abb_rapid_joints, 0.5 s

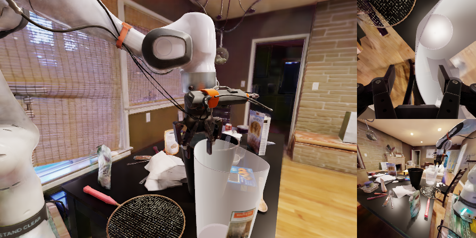R joints -18 -14 -22 -128 -6 118 -99, 370 -331 337, 4 -3 -100, 89 -46 4, 63. Camera 0 -607 532, 70 68 -21, 70 -72 1
MoveAbsJ [-17.9,-13.7,-22.5,-127.8,-5.6,118.2,-98.9], vmax, fine, tool0;
g_MoveTo 62.6;

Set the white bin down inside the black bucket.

MoveAbsJ [-17.6,-12.0,-23.2,-130.8,-4.9,123.0,-99.3], vmax, fine, tool0;
